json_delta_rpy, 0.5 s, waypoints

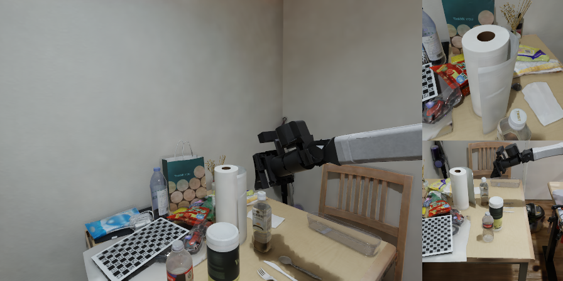R 559 -55 277, 88 -20 -43, -22 -98 0, 56. Camera 156 441 518, 80 -58 -14, -59 -80 -4

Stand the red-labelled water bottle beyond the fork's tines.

{"arm": {"position": {"x": -34.9, "y": 195.3, "z": -0.1}, "rotation": {"roll": -1.4, "pitch": -4.2, "yaw": -9.0}}}
